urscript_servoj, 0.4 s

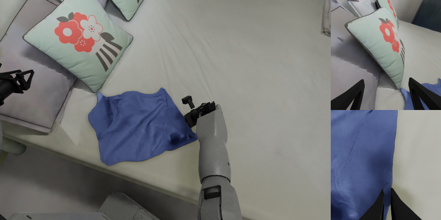R joints -43 -4 53 38 5 -36 55, 653 69 37, -4 41 -91, 91 -37 -21, 9. L joints -26 15 52 -111 37 39 19, 361 677 329, 90 23 -36, 34 -91 26, 65. Torso joints -386. Base. Camera 238 -68 1109, 34 22 -91, 55 -84 0
servoj([-0.7424, -0.0646, 0.9249, 0.6670, 0.0859, -0.6369, 0.9536]) # right
rq_move(229) # right
servoj([-0.4511, 0.2571, 0.9132, -1.9443, 0.6505, 0.6810, 0.3304]) # left
rq_move(70) # left
set_torso([-0.386])
set_base([0.000, 0.000, 0.0000])

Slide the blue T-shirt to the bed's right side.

servoj([-0.6964, -0.2429, 0.8747, 0.8656, 0.0894, -0.6598, 0.9271]) # right
rq_move(255) # right
servoj([-0.4927, 0.4670, 0.9277, -1.7537, 0.7439, 0.6772, 0.4498]) # left
rq_move(84) # left
set_base([0.000, 0.000, -0.0002])
